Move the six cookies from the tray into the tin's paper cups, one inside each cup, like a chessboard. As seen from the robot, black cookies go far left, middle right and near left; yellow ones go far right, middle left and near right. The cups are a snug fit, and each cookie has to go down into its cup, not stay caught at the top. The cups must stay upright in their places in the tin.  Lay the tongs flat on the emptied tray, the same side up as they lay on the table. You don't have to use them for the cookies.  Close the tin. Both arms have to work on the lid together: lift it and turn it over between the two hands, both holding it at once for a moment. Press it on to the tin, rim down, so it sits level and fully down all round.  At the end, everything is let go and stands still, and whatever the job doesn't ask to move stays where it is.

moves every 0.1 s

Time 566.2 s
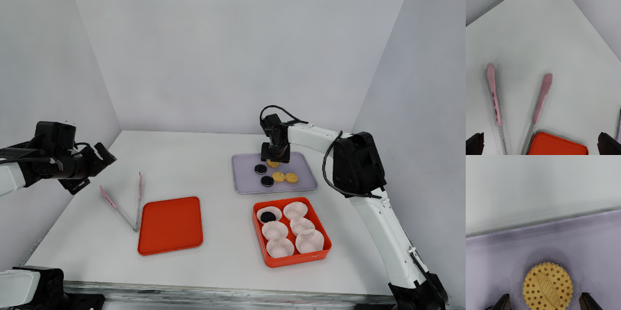C540 R540656430505587549599500490059 L402620376501572569574453548096

R501519501
R502519500
R502518499
R503518499
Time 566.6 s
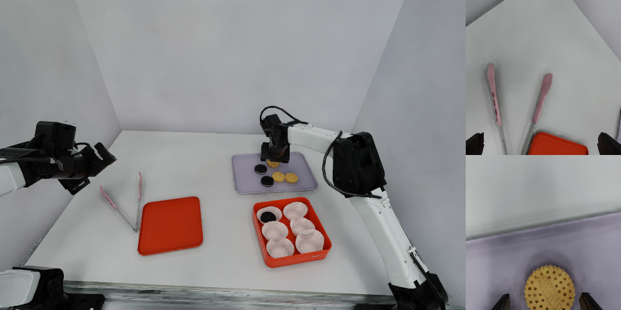C540 R540656431505586550599500490059 L402620376501572569574453548096

R503518498
R503517498
R502514499
R502510499
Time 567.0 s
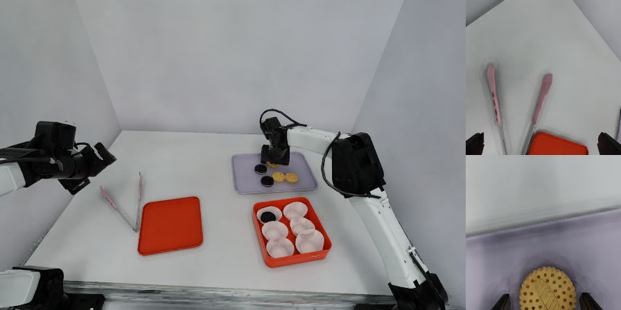C540 R541660430506587549599499489059 L402620376501572569574453548096

R501506499499500500471
R500501499500500500471
R498498500500499501480
R498498500500499500485
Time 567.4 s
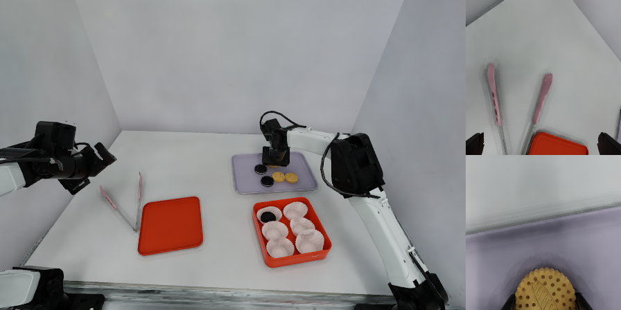C540 R541661430506587549599499489046 L402620376501572569574453548096

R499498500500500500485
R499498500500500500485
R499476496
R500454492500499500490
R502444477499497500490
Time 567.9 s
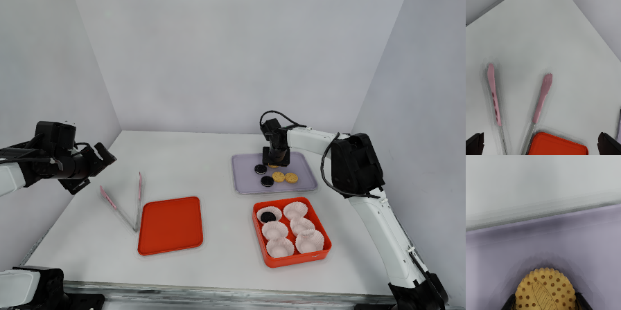C540 R542660429507588547599498490046 L402620376501572569574453548096

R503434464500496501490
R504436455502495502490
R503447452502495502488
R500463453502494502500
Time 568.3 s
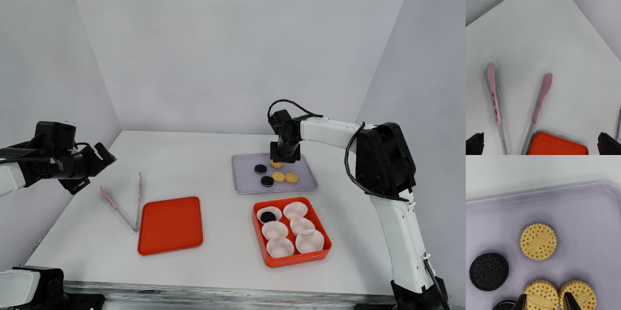C540 R546646416505589546600498493030 L402620376501572569574453548096

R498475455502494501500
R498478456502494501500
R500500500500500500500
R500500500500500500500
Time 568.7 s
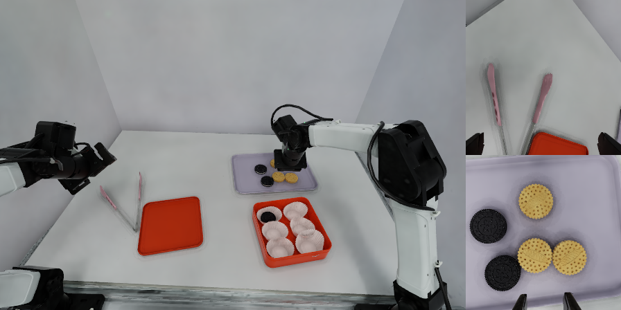C540 R546644406504590544600497497030 L402620376501572569574453548096

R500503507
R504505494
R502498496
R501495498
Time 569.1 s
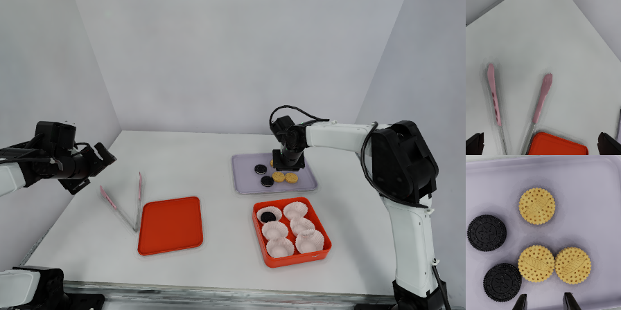C540 R546646406504590543600497497030 L402620376501572569574453548096

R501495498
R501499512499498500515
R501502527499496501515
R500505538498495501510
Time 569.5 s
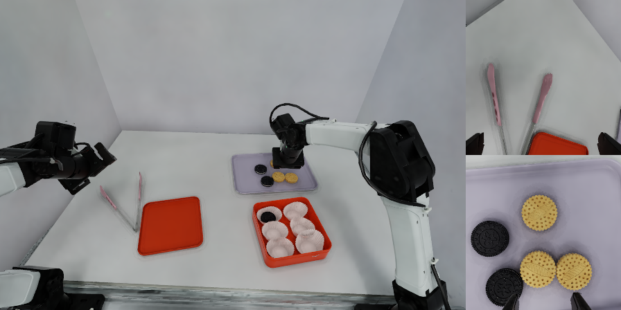C540 R546645411502590544600498498044 L402620376501572569574453548096

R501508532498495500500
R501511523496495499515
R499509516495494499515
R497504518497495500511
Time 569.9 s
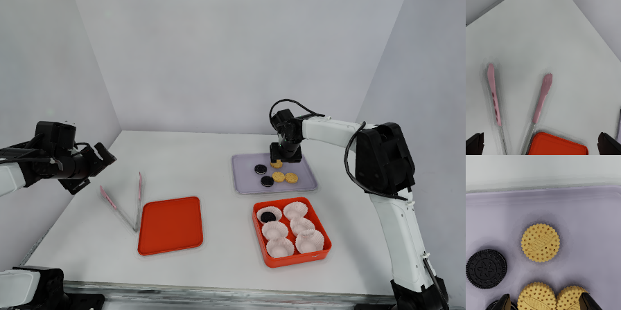C540 R546648420500590543600499502058 L402620376501572569574453548096

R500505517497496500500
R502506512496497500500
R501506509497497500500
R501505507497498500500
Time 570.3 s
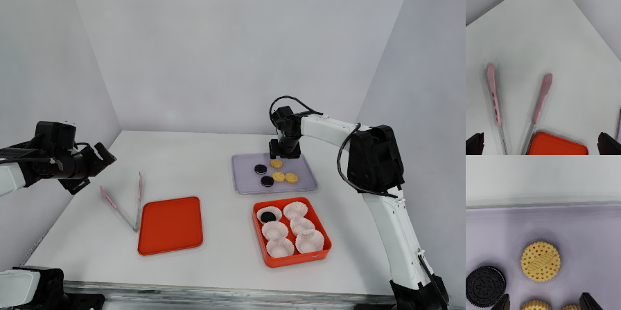C540 R546649425499591542600499505059 L402620376501572569574453548096

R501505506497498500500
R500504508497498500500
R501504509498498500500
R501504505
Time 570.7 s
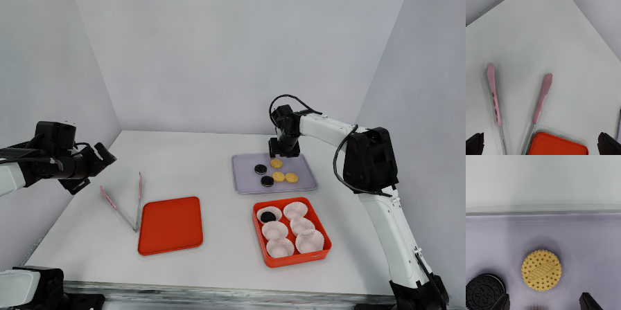C540 R546649427498591542600500506059 L402620376501572569574453548096

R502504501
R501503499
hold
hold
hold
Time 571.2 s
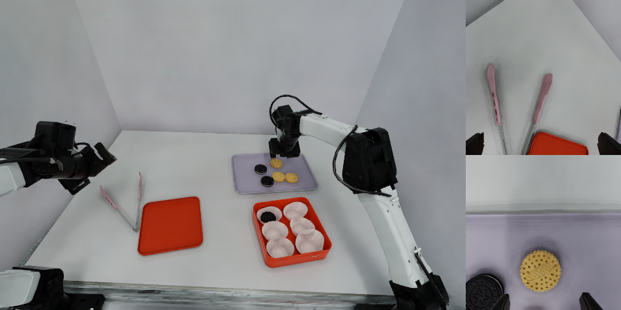C540 R546650427498591541600499507059 L402620376501572569574453548096

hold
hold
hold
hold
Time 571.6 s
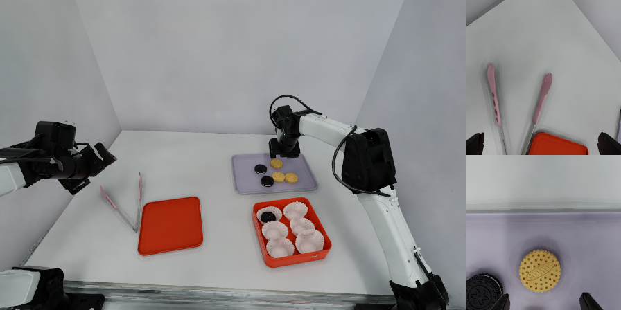C540 R546650427498592540600499507059 L402620376501572569574453548096

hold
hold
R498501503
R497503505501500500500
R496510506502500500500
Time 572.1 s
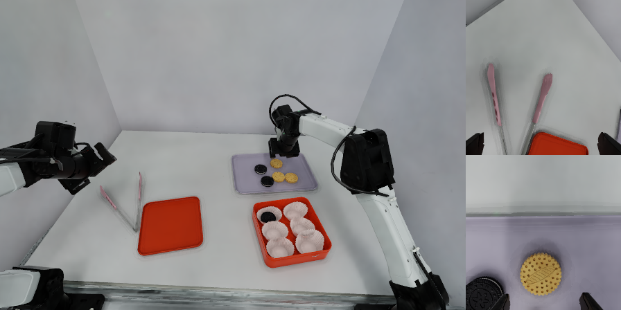C540 R546650428498591540600499507059 L402620376501572569574453548096

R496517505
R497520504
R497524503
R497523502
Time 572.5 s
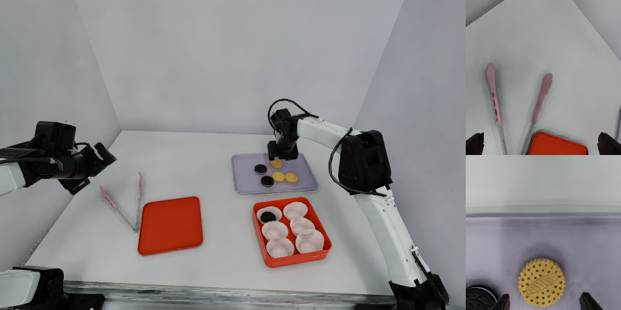C540 R545654429498592540600499507059 L402620376501572569574453548096

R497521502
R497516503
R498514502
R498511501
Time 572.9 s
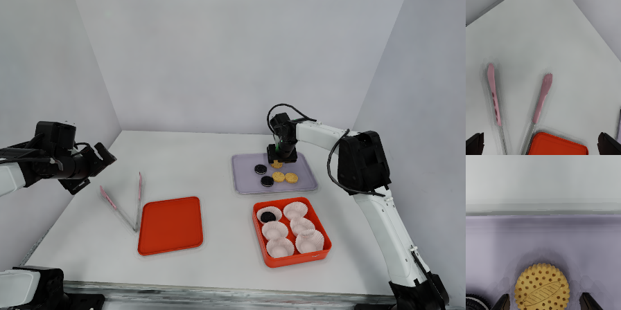C540 R545658429498592540600499507059 L402620376501572569574453548096

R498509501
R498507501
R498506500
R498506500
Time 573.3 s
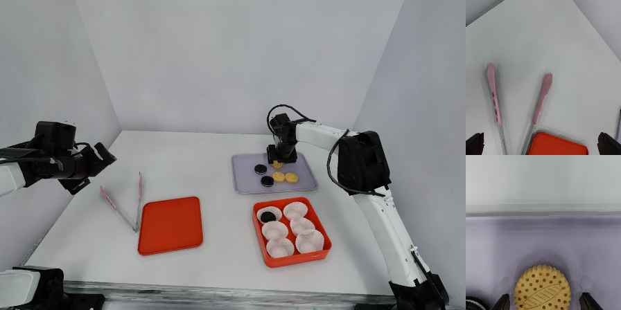C540 R545659429498591541600500507059 L402620376501572569574453548096

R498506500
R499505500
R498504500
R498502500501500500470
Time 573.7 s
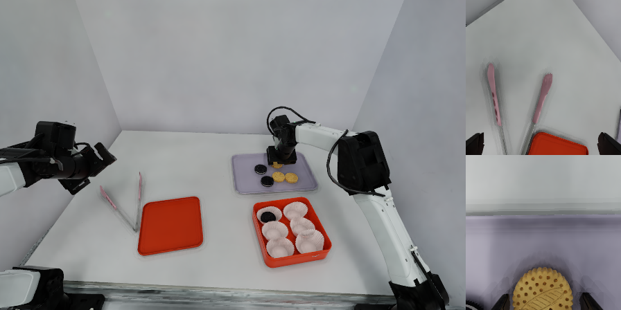C540 R545660429497591541600500507059 L402620376501572569574453548096

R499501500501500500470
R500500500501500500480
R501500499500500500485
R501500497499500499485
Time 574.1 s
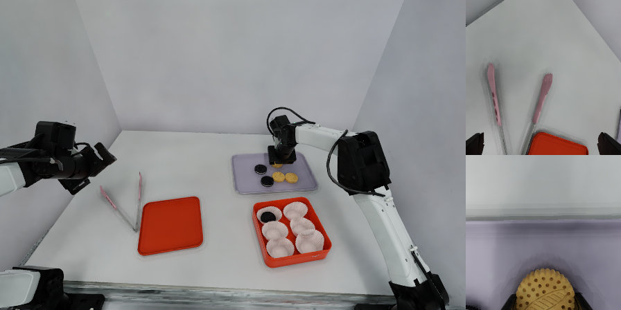C540 R545660430497590543600500507046 L402620376501572569574453548096

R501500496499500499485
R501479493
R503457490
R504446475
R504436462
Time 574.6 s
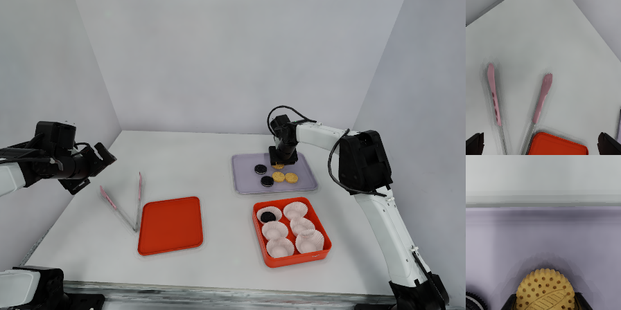C540 R546660428498592539600499507046 L402620376501572569574453548096

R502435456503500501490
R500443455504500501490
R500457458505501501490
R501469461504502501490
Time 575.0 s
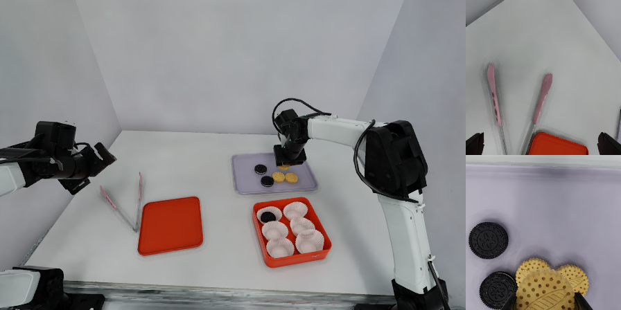C540 R547646410498593537599498510046 L402620376501572569574453548096

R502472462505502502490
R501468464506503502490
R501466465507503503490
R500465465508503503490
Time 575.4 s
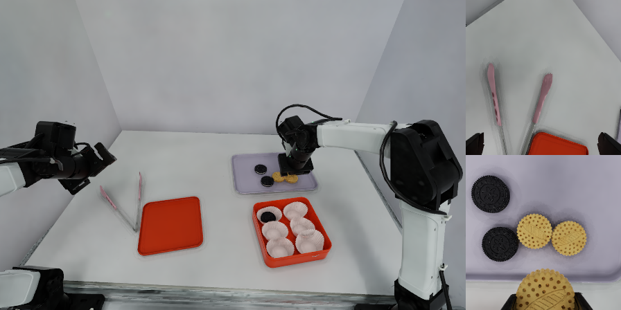C540 R548643395498593536599498511046 L402620376501572569574453548096

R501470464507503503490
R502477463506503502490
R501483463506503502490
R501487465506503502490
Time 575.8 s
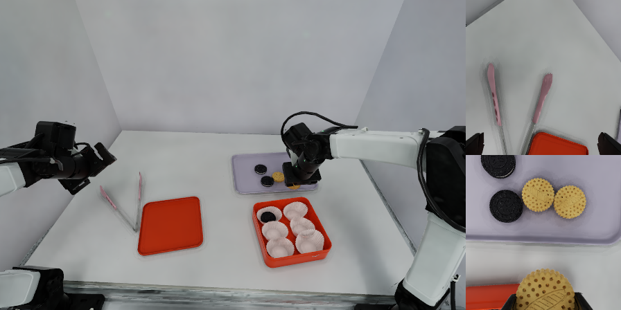C540 R549640381498593537599498512046 L402620376501572569574453548096

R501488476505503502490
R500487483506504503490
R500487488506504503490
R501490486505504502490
